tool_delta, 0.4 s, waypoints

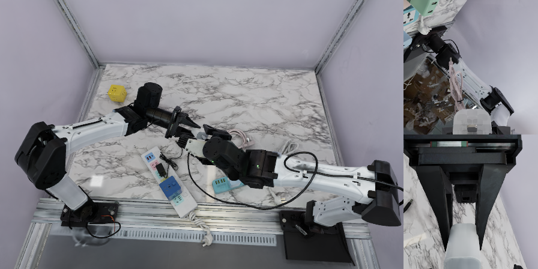R -1 620 325, -44 47 77, 35 -69 63, 55. L -26 648 360, 93 22 -28, 35 -69 63, 26. Camera 872, -1 88 47, 100 1 0

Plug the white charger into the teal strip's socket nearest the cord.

R495496512501496499499 L500500500500501500474
